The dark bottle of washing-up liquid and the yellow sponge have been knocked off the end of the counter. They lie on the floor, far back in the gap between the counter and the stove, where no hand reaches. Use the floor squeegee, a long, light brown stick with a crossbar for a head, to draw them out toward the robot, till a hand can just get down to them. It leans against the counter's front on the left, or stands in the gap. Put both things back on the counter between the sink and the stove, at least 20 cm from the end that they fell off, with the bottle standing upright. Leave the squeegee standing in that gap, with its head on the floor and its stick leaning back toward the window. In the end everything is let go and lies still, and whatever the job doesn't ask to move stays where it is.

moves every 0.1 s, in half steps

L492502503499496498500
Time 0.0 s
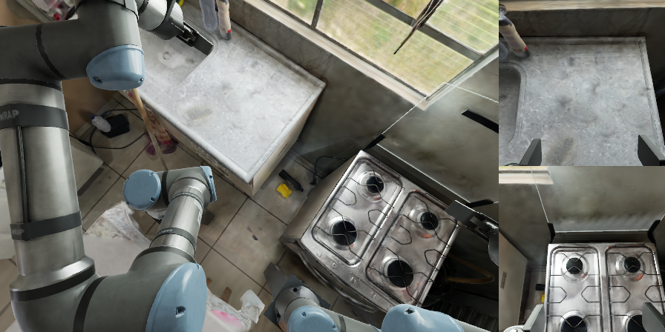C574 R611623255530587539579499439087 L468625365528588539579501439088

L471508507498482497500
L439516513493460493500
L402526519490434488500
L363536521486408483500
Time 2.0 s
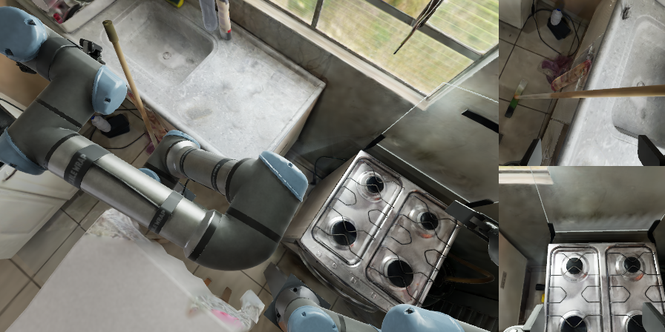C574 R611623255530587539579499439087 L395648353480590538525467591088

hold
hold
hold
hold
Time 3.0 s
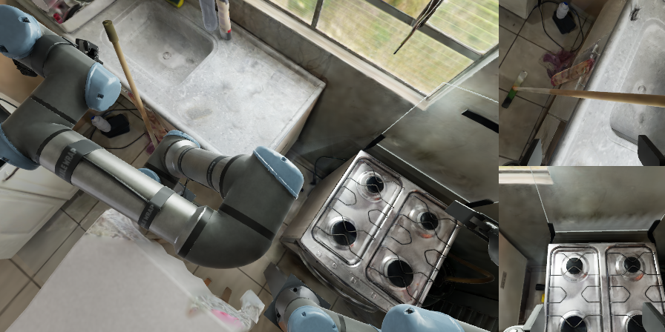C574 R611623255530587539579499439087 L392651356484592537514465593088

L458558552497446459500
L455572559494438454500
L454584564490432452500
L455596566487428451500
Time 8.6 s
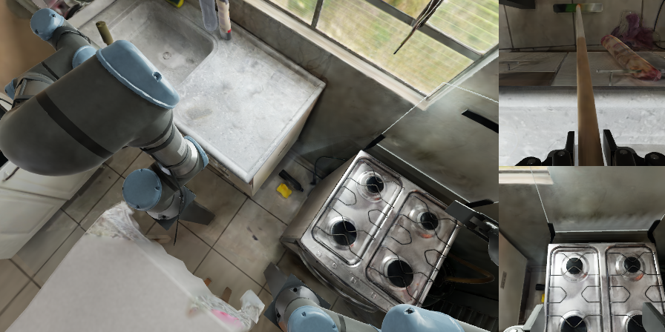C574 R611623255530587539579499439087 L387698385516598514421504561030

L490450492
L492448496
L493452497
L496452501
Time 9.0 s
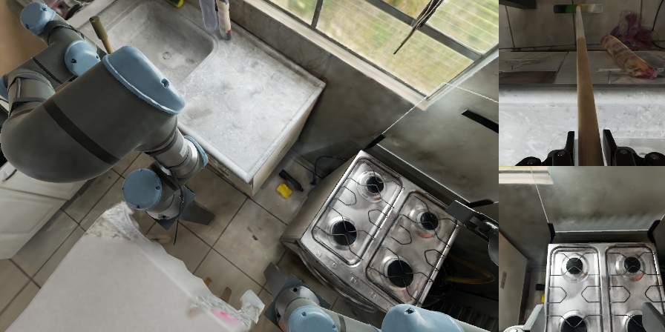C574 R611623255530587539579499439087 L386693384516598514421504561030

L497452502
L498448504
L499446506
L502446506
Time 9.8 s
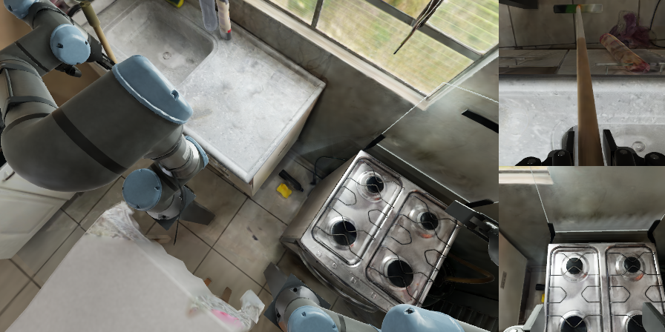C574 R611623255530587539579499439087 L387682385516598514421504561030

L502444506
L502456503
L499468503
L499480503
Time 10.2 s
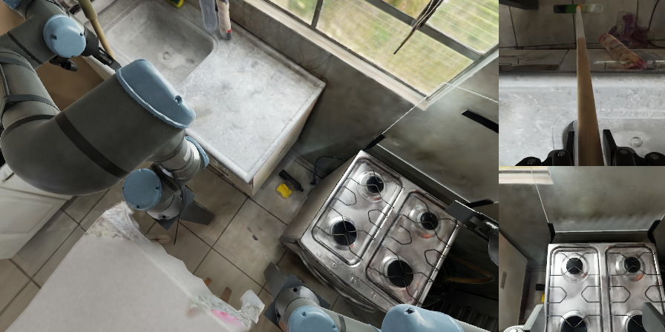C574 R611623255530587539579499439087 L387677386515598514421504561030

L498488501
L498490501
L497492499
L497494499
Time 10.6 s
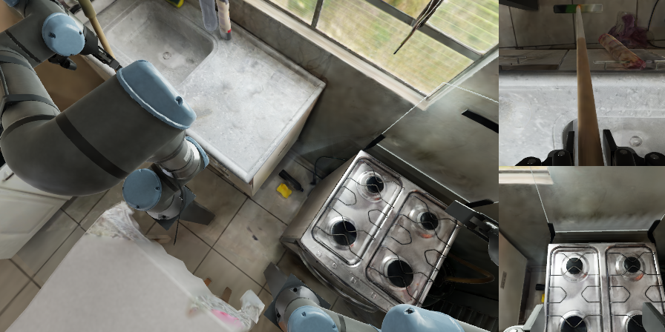C574 R611623255530587539579499439087 L387676386515598514421503561030

L497496499
hold
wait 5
L508492497
L514482493
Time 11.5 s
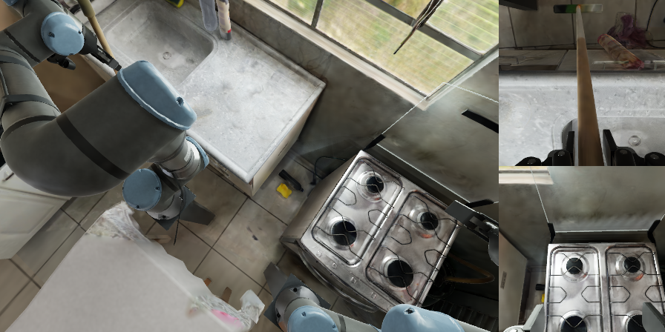C574 R611623255530587539579499439087 L387675386515598514421503561030

L521472488
L524466486
L527462487
L527460487502500499490
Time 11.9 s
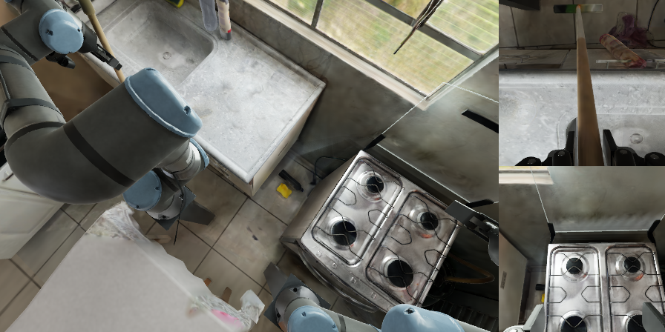C574 R611623255530587539579499439087 L389672384515598514421503561030

L529460486
L526464488
L526464488
L526464488
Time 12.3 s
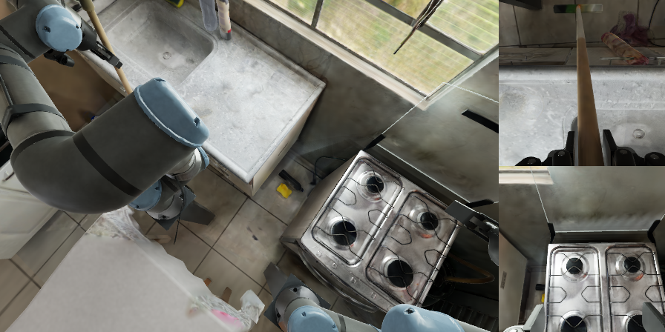C574 R611623255530587539579499439087 L392667383515598515421503561030

L527462487
L527460487501500497490
L529460486
L529460486
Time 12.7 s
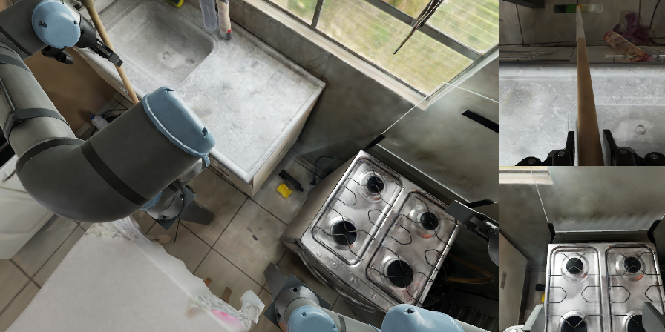C574 R611623255530587539579499439087 L395663381516598515421503561030

L529460486
L526464488
L526464488502500499490
L524464486
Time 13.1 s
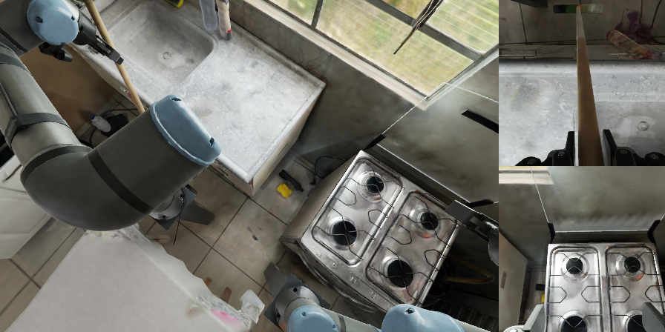C574 R611623255530587539579499439087 L398658379516598515421504561030

L526462485
L526462485
L529460486
L529460486502502499490
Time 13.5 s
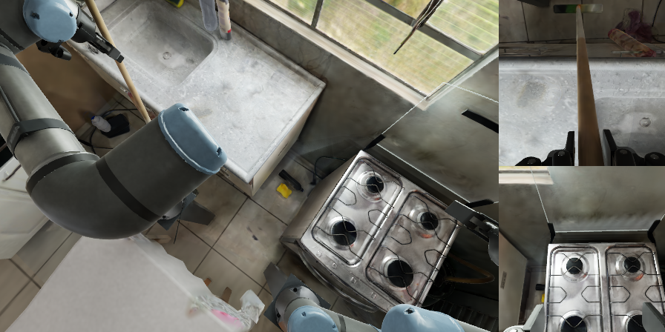C574 R611623255530587539579499439087 L400654378516597516421504561030

L529460486
L526464488
L526466488
L527466487
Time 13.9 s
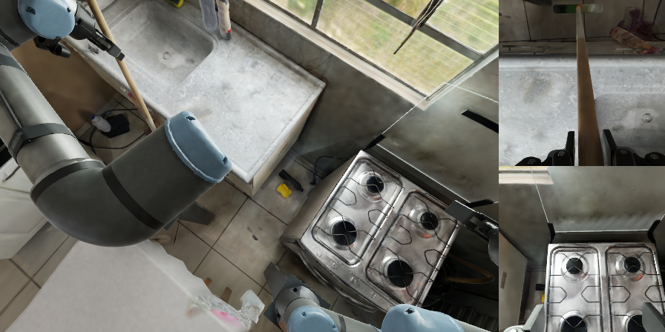C574 R611623255530587539579499439087 L404650376517597516421503561030

L528464484502500499490
L530464483
L531462482
L531462482
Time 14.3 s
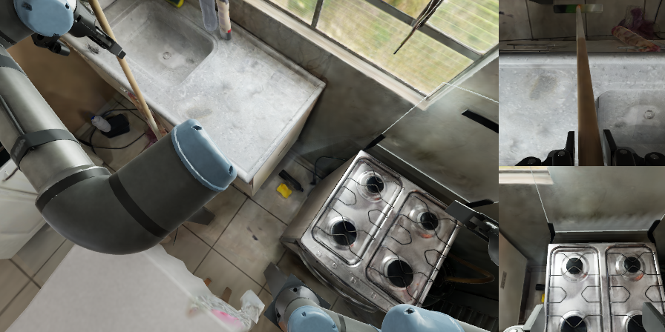C574 R611623255530587539579499439087 L406646374517597516421503561030

L532462484
L527468487
L530472483502500499490
L531476482
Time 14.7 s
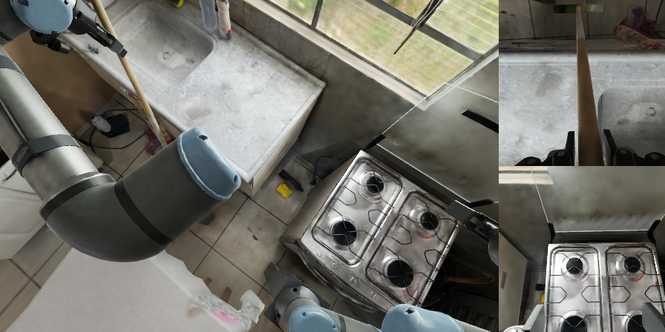C574 R611623255530587539579499439087 L410641372517597517421503561030

L535480477
L537480476
L538480475
L540482474
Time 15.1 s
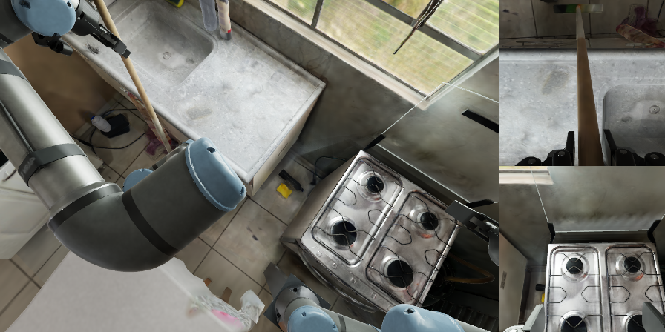C574 R611623255530587539579499439087 L414639369517597517421503561030

L540482474
L535484477
L537488476
L537490476
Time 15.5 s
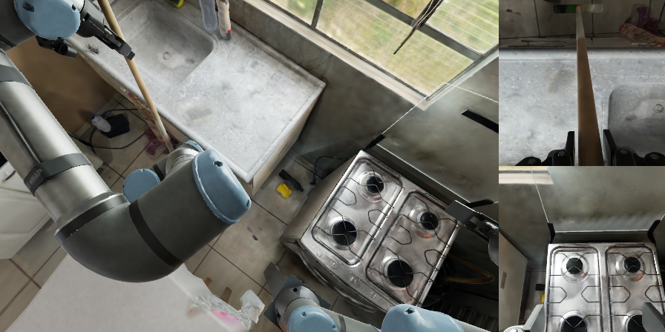C574 R611623255530587539579499439087 L418637366517597517421503561030

L539494472
L541498471
L541500468
L542500470
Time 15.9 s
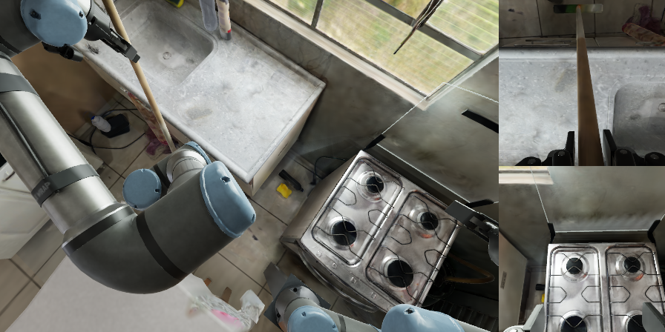C574 R611623255530587539579499439087 L423636363517597518421503561030

L541500468
L537500473
L537502473
L537502473
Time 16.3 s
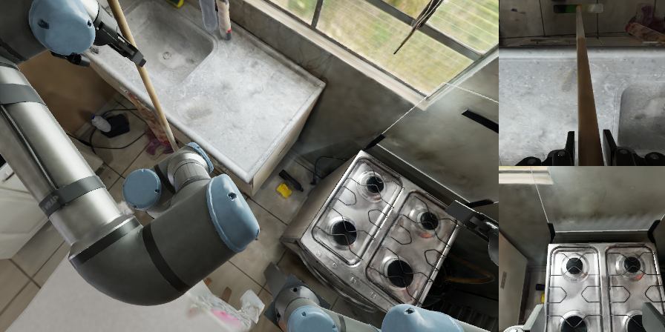C574 R611623255530587539579499439087 L427636360517597518421503561030

L538502470
L540502469
L541502468
L541502468
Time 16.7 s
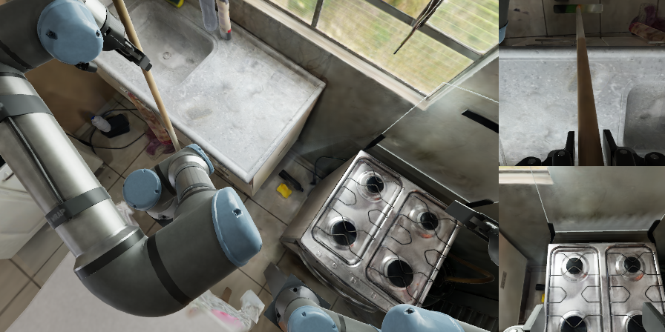C574 R611623255530587539579499439087 L432636356517597518421503561030

L541502468
L538502470
L538502470
L538504470
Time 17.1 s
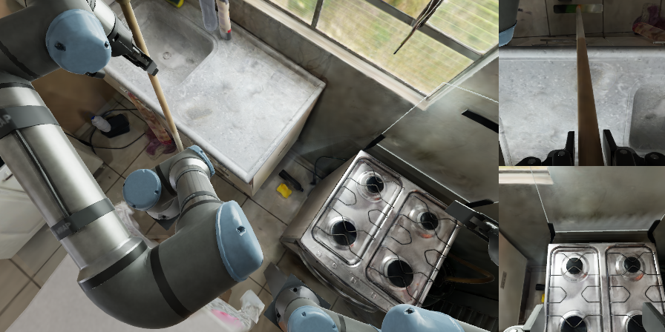C574 R611623255530587539579499439087 L436636353517597518421503561030

L538504470
L540504469
L540502469
L541502468
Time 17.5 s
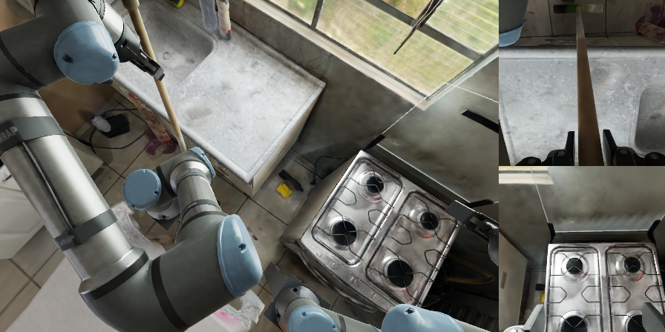C574 R611623255530587539579499439087 L441636349517597518421503561030

L541502468
L536502471
L536502471
L536502471
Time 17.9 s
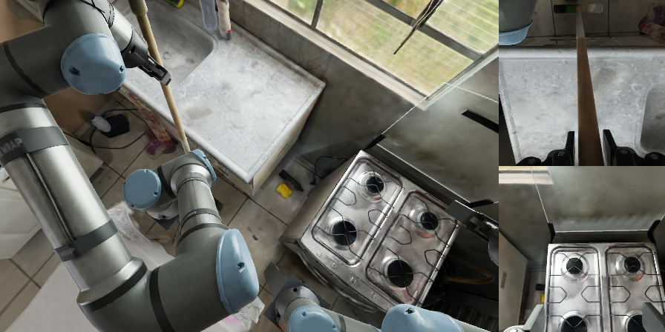C574 R611623255530587539579499439087 L445636346517597518421503561030

L538502470
L540502469
L541502468
L541502468
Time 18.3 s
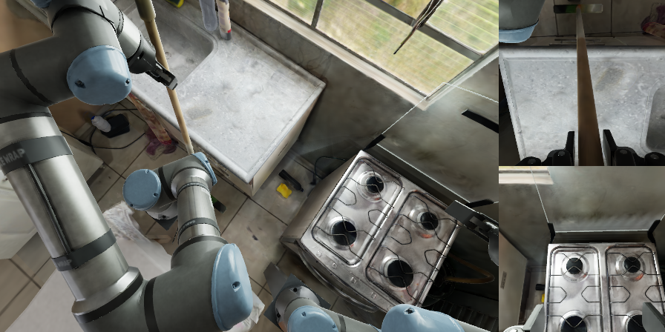C574 R611623255530587539579499439087 L450636342517597518421503561030

L541502468
L536502471
L536502471
L536502471
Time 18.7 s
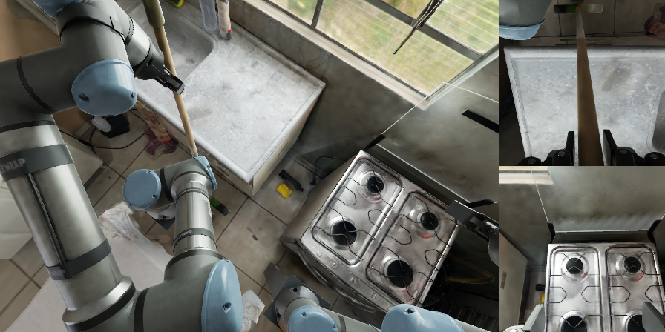C574 R611623255530587539579499439087 L454636339517597517421503561030

L538502470
L540502469
L540502469
L541502468
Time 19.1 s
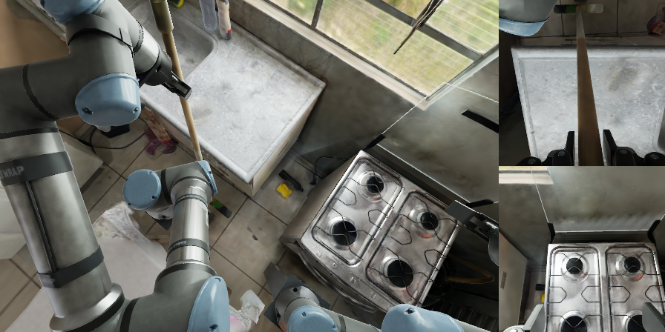C574 R611623255530587539579499439087 L459636335517597517421503561030

L541502468
L536502471
L536502471
L536502471
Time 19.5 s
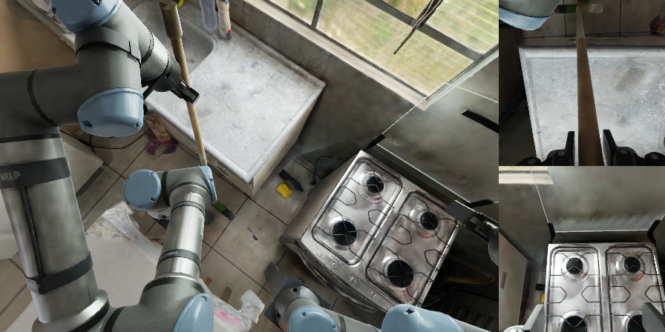C574 R611623255530587539579499439087 L463636332517597517421503561030

L538502470
L538502470
L540502469
L540502469
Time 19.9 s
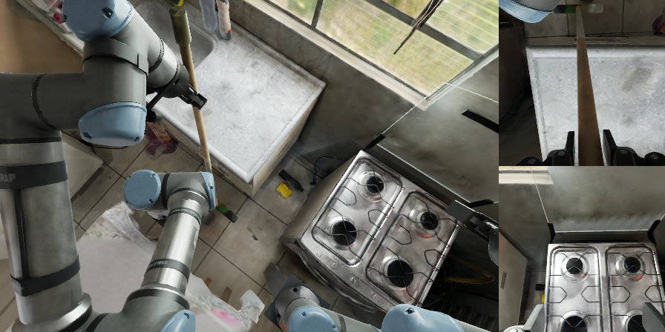C574 R611623255530587539579499439087 L468636328517597518421503561030

L540502469
L537502473
L537502473
L537502473
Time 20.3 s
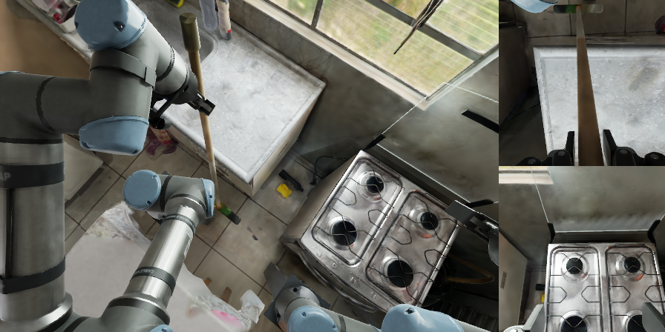C574 R611623255530587539579499439087 L472636325517597518421503561030

L538502470
L538504470
L540504469
L540504469
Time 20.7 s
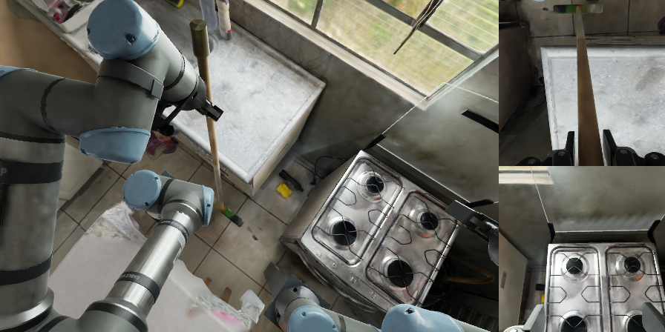C574 R611623255530587539579499439087 L476636321517597518421503561030

L540504469
L536502471
L536502471
L536502471
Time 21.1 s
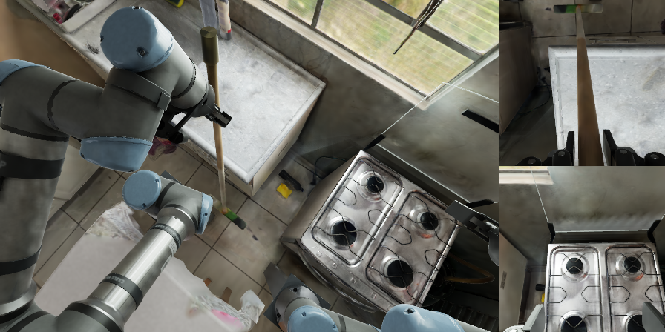C574 R611623255530587539579499439087 L481636318517597518421503561029

L538502470
L541502471
L541502471
L541500471
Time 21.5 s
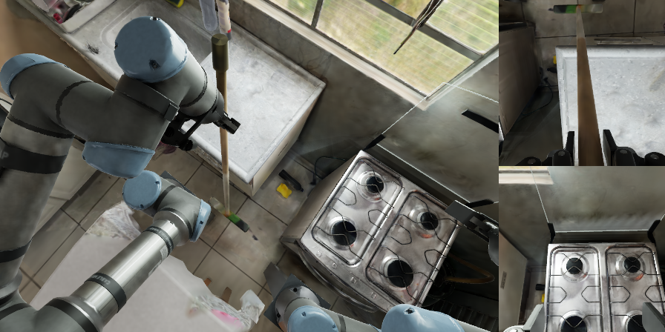C574 R611623255530587539579499439087 L485636314517597517421503561029

L540500469
L536500471
L537502473
L537504473
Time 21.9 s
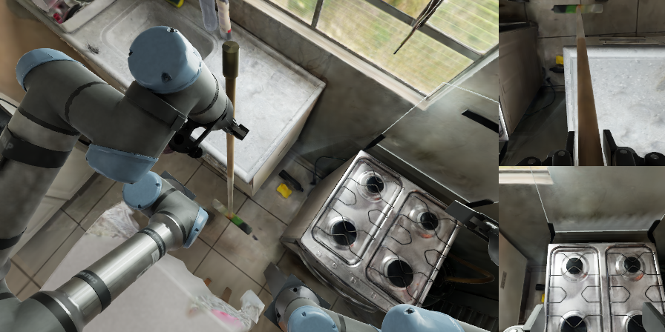C574 R611623255530587539579499439087 L490636311517597517421503561029

L540506474
L542508473
L542508473
L542508473
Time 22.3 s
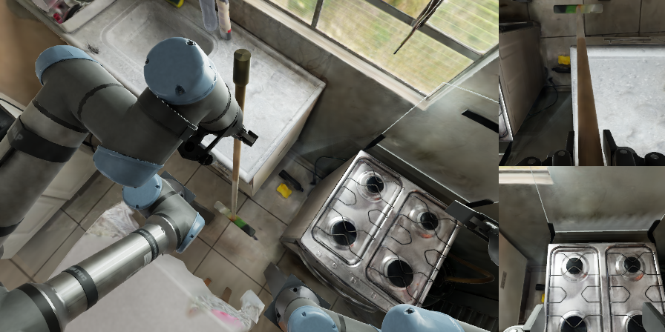C574 R611623255530587539579499439087 L494637308517597517421503561029

L542508473
L538508475
L538512477
L537518480
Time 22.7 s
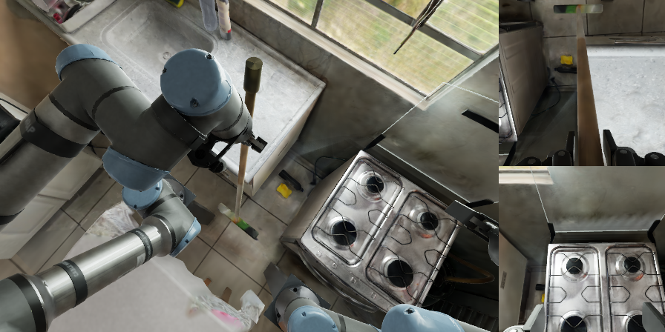C574 R611623255530587539579499439087 L499638305517597517421503561029

L537524483
L537528483
L537532483
L537534483
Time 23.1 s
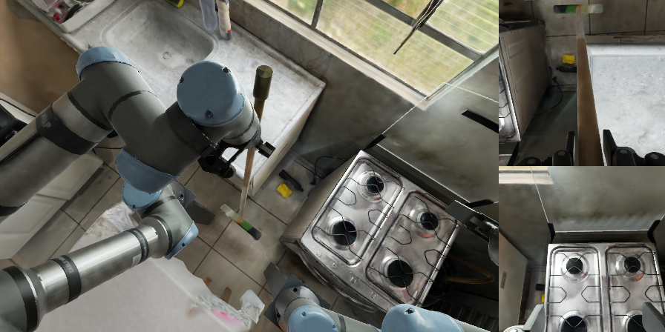C574 R611623255530587539579499439087 L503641303518597518421503561029

L537534483
L535532484
L534534487
L531536489
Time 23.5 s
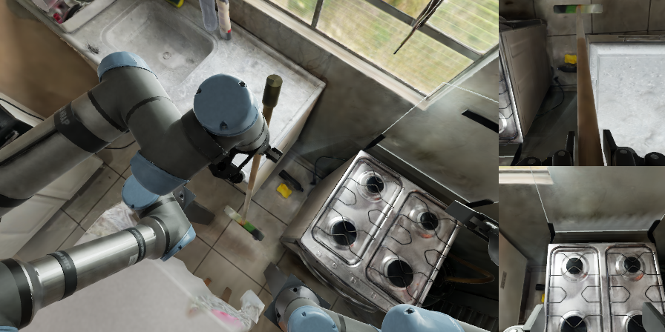C574 R611623255530587539579499439087 L507645301518597518421503561029

L531538492
L531540492
L531542492
L531542492
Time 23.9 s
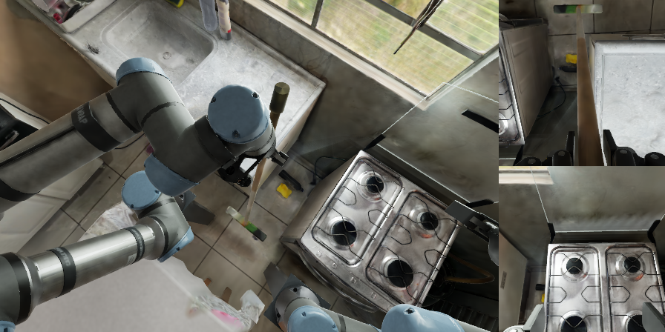C574 R611623255530587539579499439087 L511649301518597518421503561029

L531544492
L532544494
L532544494498500501490
L532542494
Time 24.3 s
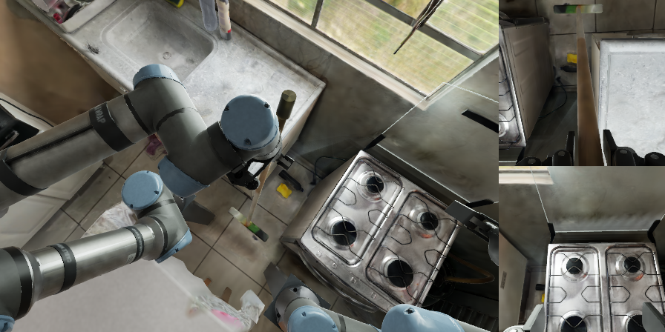C574 R611623255530587539579499439087 L514653300518597518421503561029

L531542492
L529542493
L529542493
L529544493
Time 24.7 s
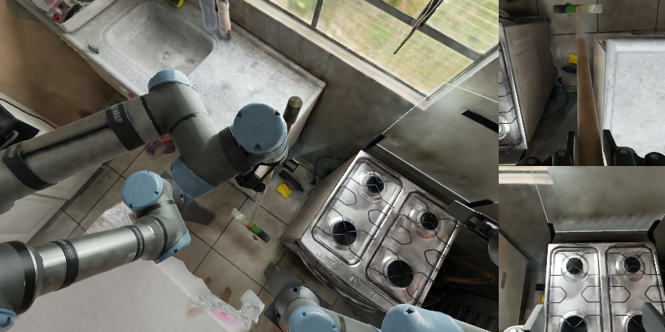C574 R611623255530587539579499439087 L518658300517597517421503561029

L531544492498500501490
L529542493
L524534493
L522532493
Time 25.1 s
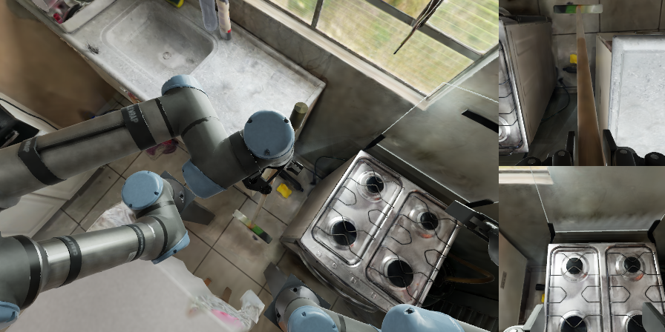C574 R611623255530587539579499439087 L522663299517597517421503561029

L520530494
L520530494
L520530494
L518528495
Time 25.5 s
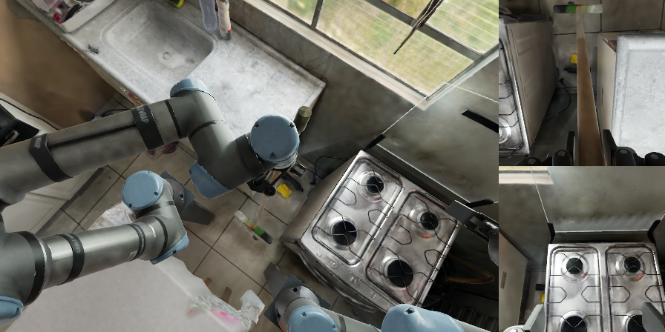C574 R611623255530587539579499439087 L524666299517597517421503561029

L516526495
L516524495498500501490
L514522496
L513520494
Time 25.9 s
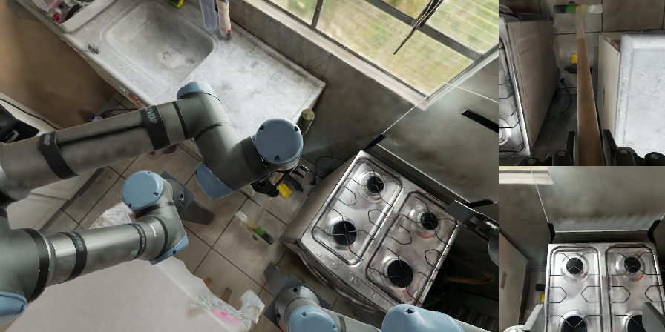C574 R611623255530587539579499439087 L526669298517597516421503561029

L511518495
L511518495
L509516496
L508514495
